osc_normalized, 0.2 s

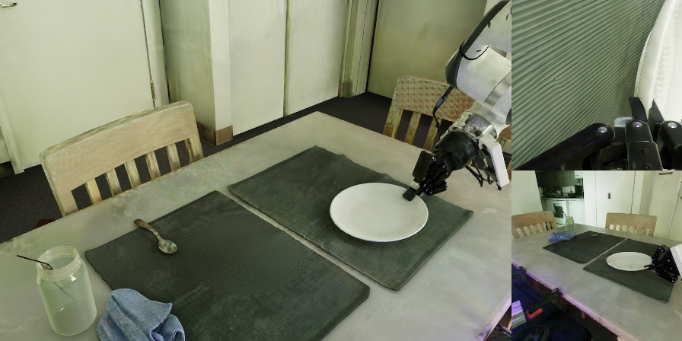R 471 -333 39, 19 80 -57, 18 54 82, 6. Camera 130 456 565, 62 -60 -50, -69 -72 0

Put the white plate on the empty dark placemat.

[-0.002, 0.001, -0.010, 0.008, -0.004, -0.004, 0.54]
